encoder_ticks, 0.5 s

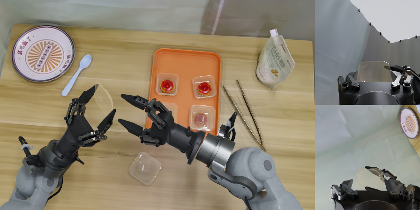R joints -63 54 12 120 155 -22 27, 412 55 344, 41 91 -3, -36 13 -92, 89. L joints 74 -66 -20 -99 -51 -29 45, 431 94 351, 59 -57 57, -78 -59 21, 78. Camera 154 -38 1223, 30 2 -96, 5 -100 0
1327,2666,2184,3409,3810,1795,2360,89,2893,1296,1824,919,1465,1722,2562,78

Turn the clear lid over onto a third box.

1403,2747,2113,3365,3765,1834,2379,82,2893,1296,1824,919,1466,1722,2562,76
